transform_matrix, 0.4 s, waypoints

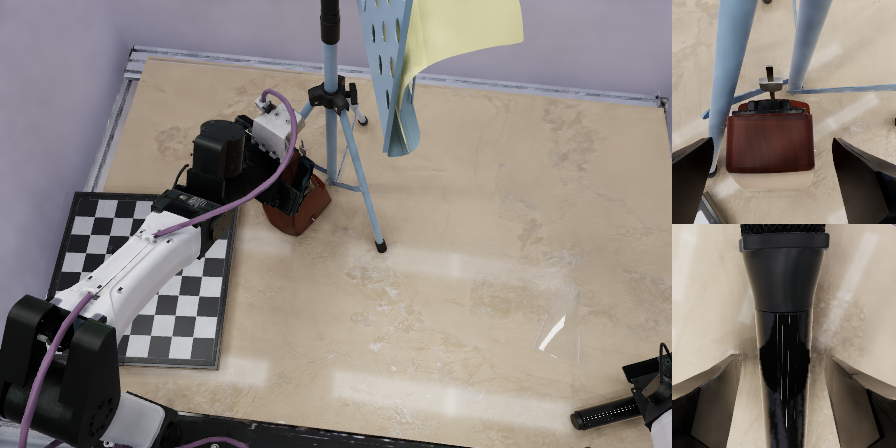R 147 -459 23, 18 -53 -83, -94 -34 1, 62. L 427 161 149, 73 -45 -52, -52 -86 1, 87. Camera 0 32 918, 40 4 -91, 11 -99 0
right matrix: 0.285 -0.942 0.178 0.147 -0.782 -0.336 -0.525 -0.459 0.554 0.010 -0.832 0.023; gripper: 0.062
left matrix: 0.446 -0.517 0.731 0.427 -0.261 -0.856 -0.447 0.161 0.856 0.008 -0.517 0.149; gripper: 0.087

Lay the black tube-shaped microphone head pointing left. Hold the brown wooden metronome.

right gripper: 0.022
left matrix: 0.446 -0.516 0.732 0.427 -0.261 -0.857 -0.444 0.161 0.856 0.007 -0.517 0.148; gripper: 0.047
